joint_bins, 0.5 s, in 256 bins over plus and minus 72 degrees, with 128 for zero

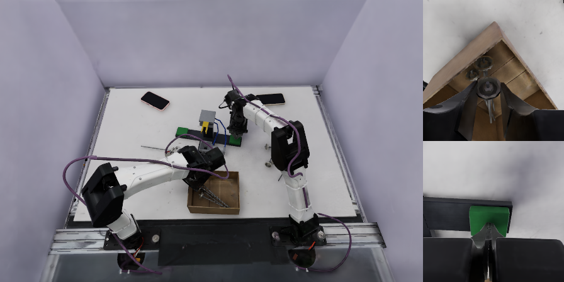R joints 26 131 111 -57 8 35, 425 -105 42, 26 -3 -97, -17 -99 -2, 0. L joints -59 93 70 -64 -21 -108, 185 59 94, 33 15 -93, 74 -65 16, 30. Camera -158 15 926, 53 -1 -85, -2 -100 0

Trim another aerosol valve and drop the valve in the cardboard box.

128 128 128 128 128 128 0 129 129 124 132 132 126 0
